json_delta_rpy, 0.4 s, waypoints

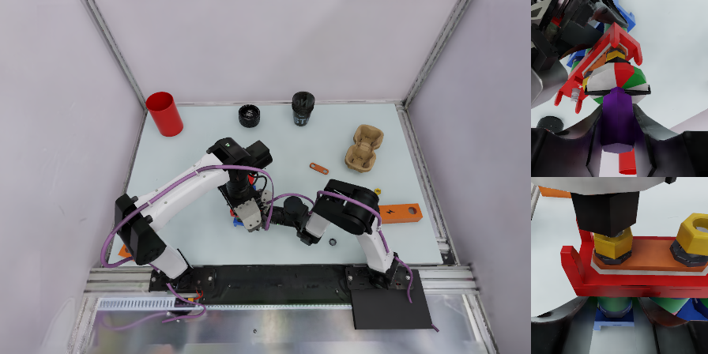R 200 122 69, 20 98 -5, 98 -20 0, 36. L 202 130 206, -1 1 -100, -51 86 2, 26. Camera -183 30 969, 51 1 -86, 0 -100 -2

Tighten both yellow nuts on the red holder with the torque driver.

{"right": {"position": {"x": 0.2, "y": 0.0, "z": -0.2}, "rotation": {"roll": -0.3, "pitch": -0.2, "yaw": 0.0}, "grip": 0.22}, "left": {"position": {"x": -5.1, "y": 0.6, "z": 10.5}, "rotation": {"roll": 0.0, "pitch": -0.1, "yaw": 42.1}, "grip": 0.14}}
